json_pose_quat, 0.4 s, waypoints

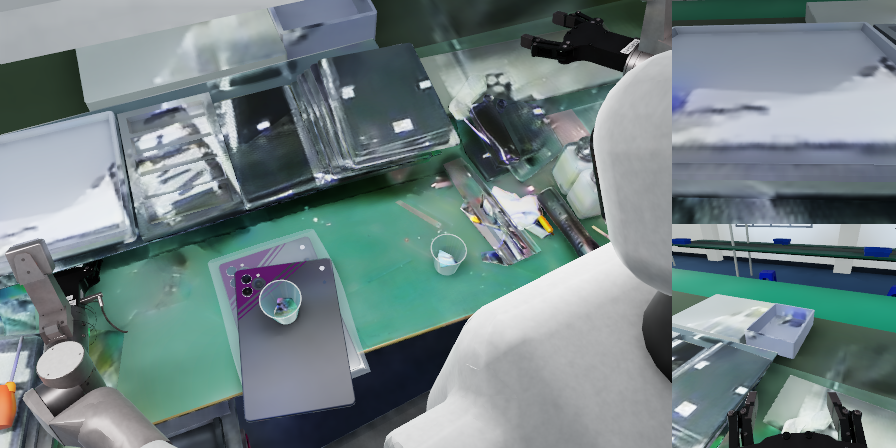R 469 -336 277, 93 26 -26, 27 -96 -2, 70. L 585 448 17, 93 -10 -34, -10 -99 0, 62. Camera -5 251 846, 47 -23 -85, -45 -89 0
{"right": {"position": [0.469, -0.336, 0.277], "rotation": [0.089, -0.788, -0.103, -0.601], "gripper": 0.070}, "left": {"position": [0.585, 0.448, 0.017], "rotation": [0.028, 0.819, -0.044, 0.572], "gripper": 0.062}}

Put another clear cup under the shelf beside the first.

{"left": {"position": [0.524, 0.446, 0.024], "rotation": [0.030, 0.818, -0.046, 0.573], "gripper": 0.063}}
